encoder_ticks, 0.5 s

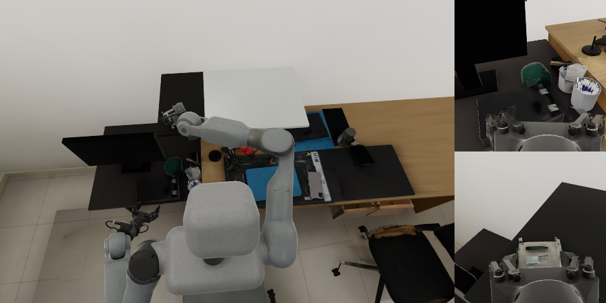R joints 50 81 -78 78 136 -23 37, 672 188 368, 67 41 -62, 52 -85 1, 75. L joints 117 -69 -71 -136 -23 32 33, 293 325 129, 78 -24 -58, -29 -96 0, 89. Camera -88 -42 1328, 48 -3 -88, -7 -100 -1
2617,2970,1164,2936,3597,1783,2474,75,3378,1266,1237,503,1791,2416,2419,89

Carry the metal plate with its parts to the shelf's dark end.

2612,2978,1163,2925,3595,1783,2469,60,3378,1266,1237,503,1791,2416,2419,89
